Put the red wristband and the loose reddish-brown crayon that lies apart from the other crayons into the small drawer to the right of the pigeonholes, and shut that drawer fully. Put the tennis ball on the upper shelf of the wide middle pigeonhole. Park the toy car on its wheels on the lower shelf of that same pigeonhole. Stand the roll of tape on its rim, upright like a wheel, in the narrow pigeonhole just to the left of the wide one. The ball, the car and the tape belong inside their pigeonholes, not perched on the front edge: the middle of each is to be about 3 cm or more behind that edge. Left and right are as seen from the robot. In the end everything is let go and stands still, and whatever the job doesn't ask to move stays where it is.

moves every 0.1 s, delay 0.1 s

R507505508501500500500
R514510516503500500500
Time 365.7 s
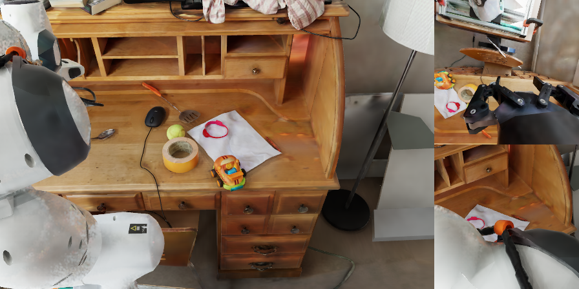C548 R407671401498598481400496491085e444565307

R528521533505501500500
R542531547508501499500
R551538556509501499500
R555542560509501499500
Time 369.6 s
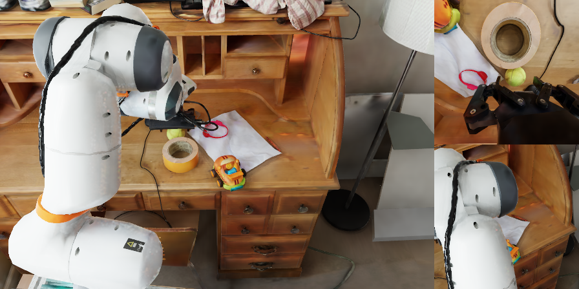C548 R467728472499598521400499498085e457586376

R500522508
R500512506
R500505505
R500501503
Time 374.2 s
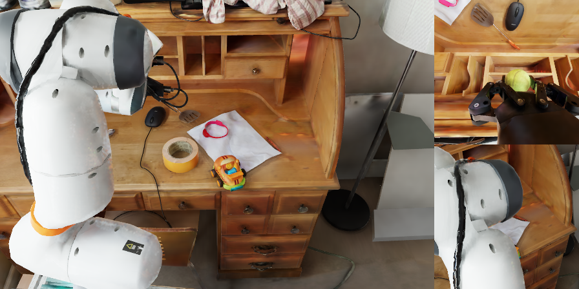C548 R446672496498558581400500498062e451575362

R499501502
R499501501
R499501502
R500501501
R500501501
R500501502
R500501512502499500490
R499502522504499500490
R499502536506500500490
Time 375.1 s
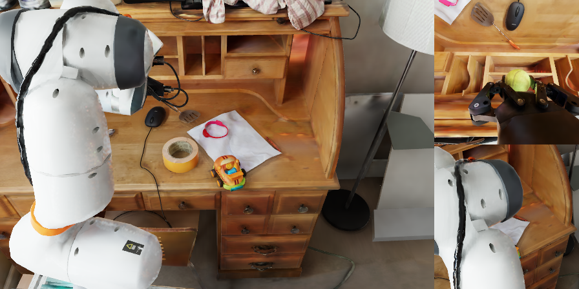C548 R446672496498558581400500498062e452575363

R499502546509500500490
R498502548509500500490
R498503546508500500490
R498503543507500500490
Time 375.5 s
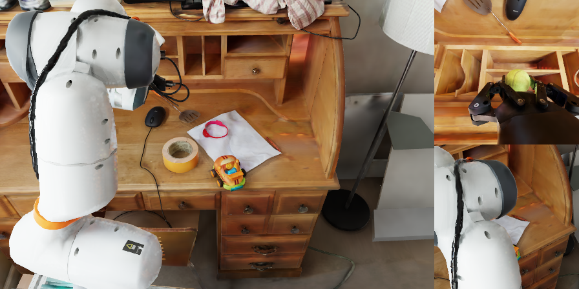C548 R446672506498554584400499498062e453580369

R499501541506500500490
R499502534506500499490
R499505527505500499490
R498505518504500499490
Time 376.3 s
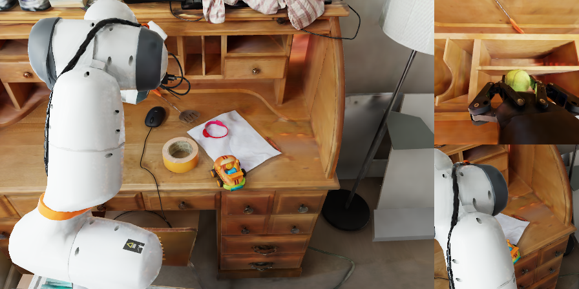C548 R446673519497550587400498498062e454588378

R499501503
R499501503
R499501502
R499501501
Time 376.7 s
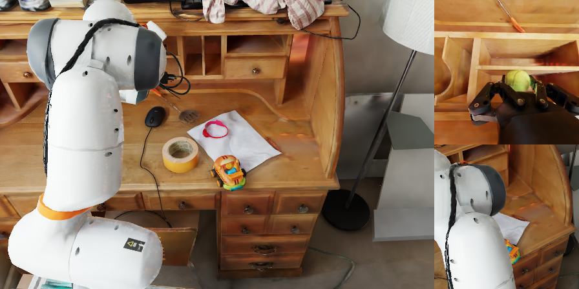C548 R446673519498549587400500498062e453588379

hold
hold
R500501499500500500515
R500501499500500500515
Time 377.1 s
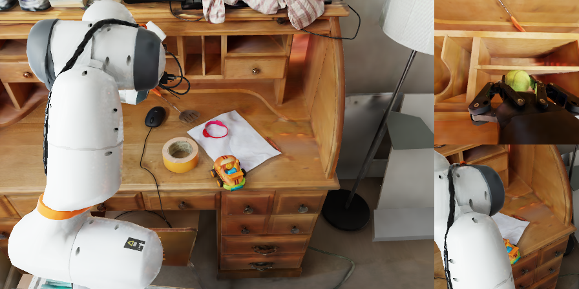C548 R446673520498548588400500498062e453589379

R500501499500500500515
R500500499500500500509
R500498491498500500500
R500497483496500500500
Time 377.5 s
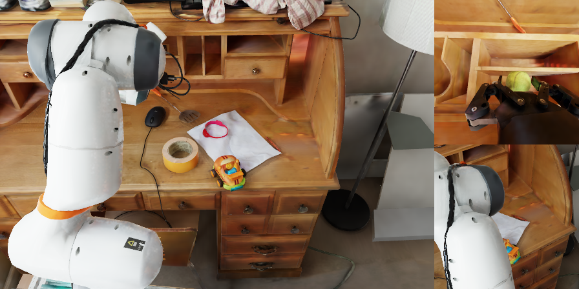C548 R446674519498549587400500498076e453589379

R500496468493500500500
R500495454490500500500
R501494450488500500500
R502494450488500500500
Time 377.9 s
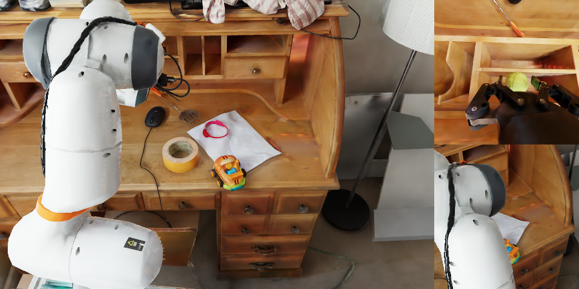C548 R446674515498551586400501497076e453586377

R503495461491501501500
R503497470493501501500
R503500479494501501500
R503501484495501501500
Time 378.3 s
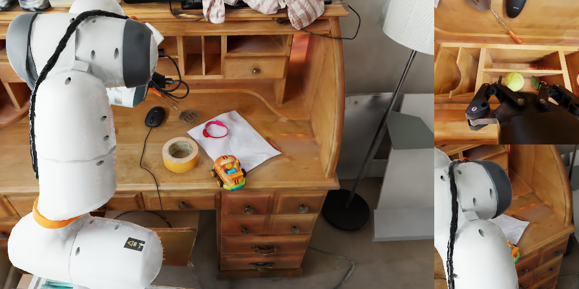C548 R445673508498556583400501497076e452580370

R503500487496501501500
R503499488496501501500
R502498490497501501500
R500497493
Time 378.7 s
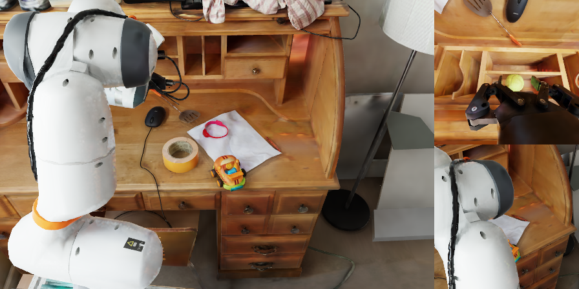C548 R446673505498558582400500497076e452579369

R499498496
R498500498
hold
R500502502
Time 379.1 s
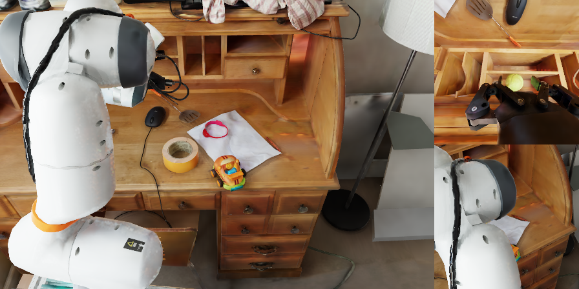C548 R446672503498559581400500498076e451578367

R500501503
R500500503
R500500503
R500500503500500500460
R500500503500500500460
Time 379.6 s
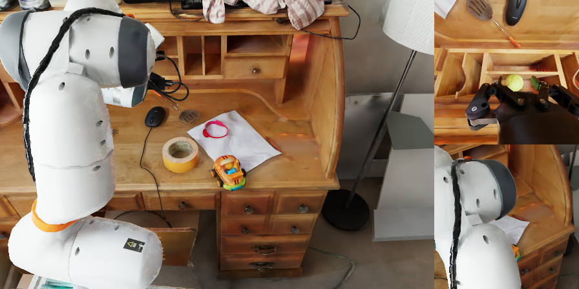C548 R446673503498559581400500498075e451578367

R500500503500500500460
R500500503500500500460
R499503508501500500463
R498506512501500500472
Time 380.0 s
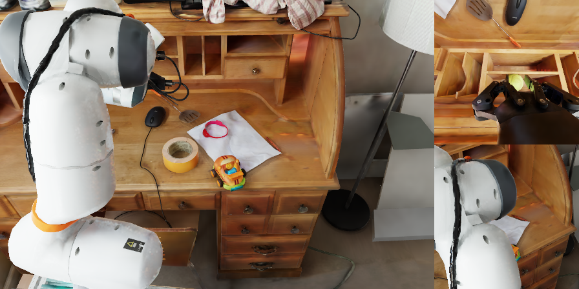C548 R446672503498559581400499498040e451578367

R498506517501500499482
R498506520501499499491
R498504522502499499500
R499503523
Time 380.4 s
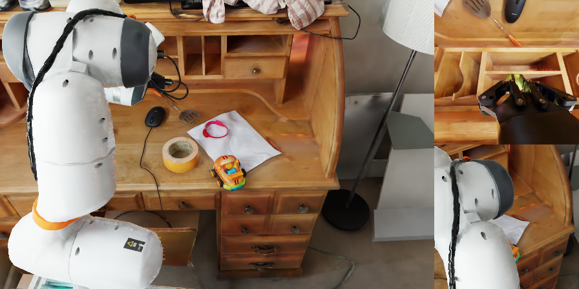C548 R446673507498558581400498498016e452580369

R500503523
R499503523502499498500
R500503521502499498500
R500504518502499498500
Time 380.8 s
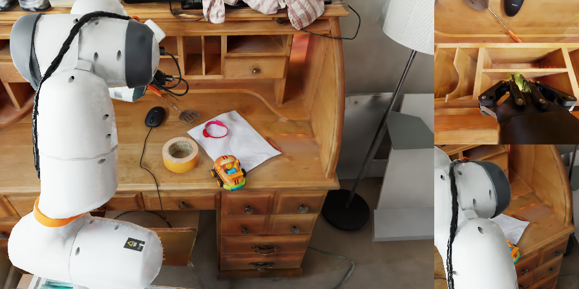C548 R446673512497557582400498498016e452582372

R500504513
R500503509
R500502506
R500502504
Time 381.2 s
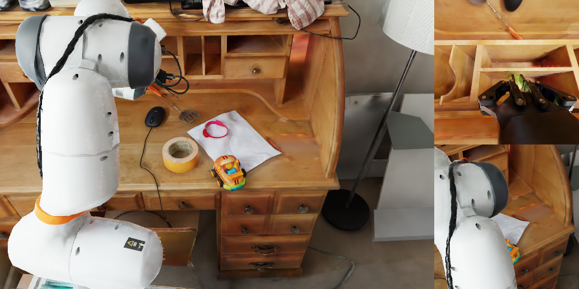C548 R446673515497556583400497498016e452584375

R500502503
R500503503
R499502502
R500502502
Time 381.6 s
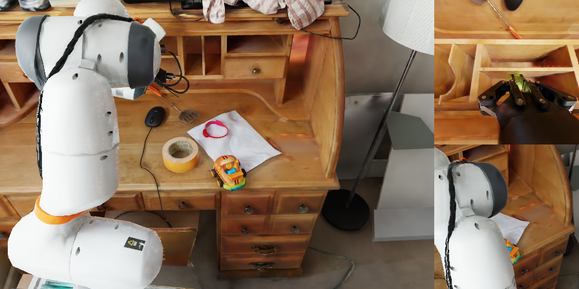C548 R446674516497556583400499498016e452584375

hold
hold
hold
hold
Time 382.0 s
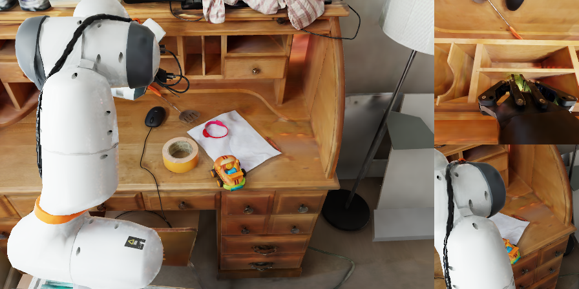C548 R446674516498556583400500498016e451585375

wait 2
R500499489
R500498478499500500500
R502498459496500500500
R503497442494501500500
R516501430487503501510
R527506423480506503510
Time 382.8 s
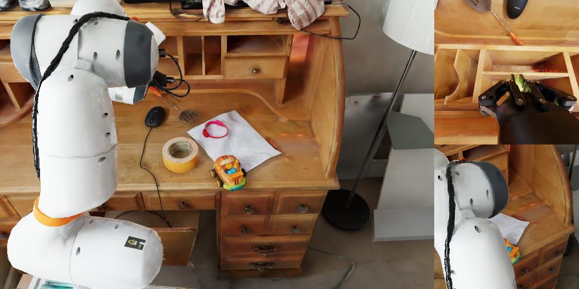C548 R446676509498559581400501498018e451582372

R540514419472509504520
R549517418468511505513
R551518419467512505523
R548520420467513506514
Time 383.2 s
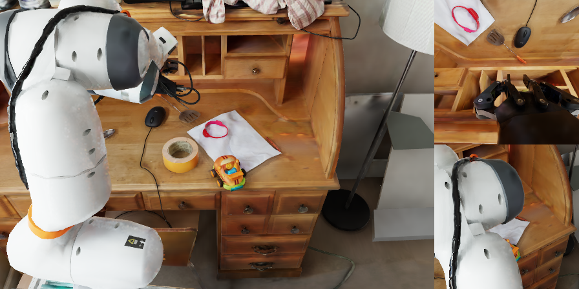C548 R459681491503578563400500505039e451573360

R546522423470511505522
R546523425473509505515
R546524427479504504514
R547524429485499503506
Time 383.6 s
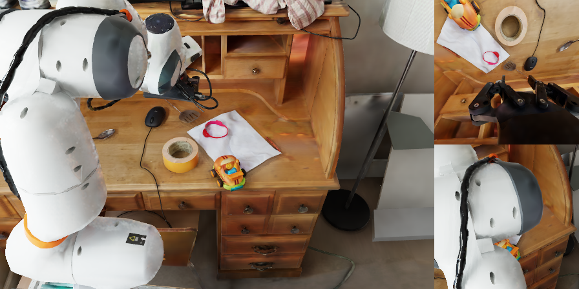C548 R475689471504593536401498515063e452569351

R547524429493492503508
R545523430500487503500
R529514447502489503500
R523509457506488502500
